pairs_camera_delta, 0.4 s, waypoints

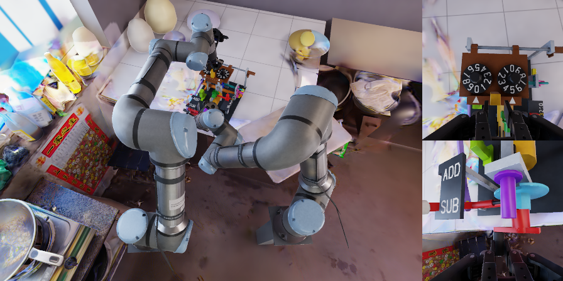R -86 -89 1176, -32 0 95, 79 55 27, 17. L 4 -359 1132, 13 24 96, 91 36 -21, 27. Camera 1068, -2 -47 -89

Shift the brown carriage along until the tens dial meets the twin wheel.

R: position x=+20 y=-7 z=-34 rotation rx=+0.1 ry=+0.2 rz=+0.1 grip=-17 | L: position x=+0 y=+0 z=+0 grip=-1
